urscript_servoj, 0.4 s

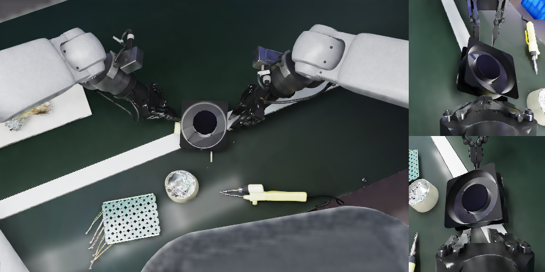R joints 39 37 -98 98 65 -25 -43, 403 -116 48, -12 53 -84, 94 -21 -26, 29. L joints 138 65 -70 -81 -78 2 52, 432 12 49, -29 -58 -76, -96 14 26, 0. Camera 110 1 954, 28 -5 -96, -16 -99 0
servoj([0.6843, 0.6409, -1.7152, 1.7131, 1.1430, -0.4364, -0.7422]) # right
rq_move(171) # right
servoj([2.4021, 1.1306, -1.2272, -1.4071, -1.3662, 0.0318, 0.9027]) # left
rq_move(255) # left

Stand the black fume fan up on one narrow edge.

servoj([0.7589, 0.5286, -1.7037, 1.9672, 0.9803, -0.4248, -0.4943]) # right
rq_move(173) # right
servoj([2.2893, 0.9686, -1.2330, -1.7455, -1.1923, -0.0099, 0.5253]) # left
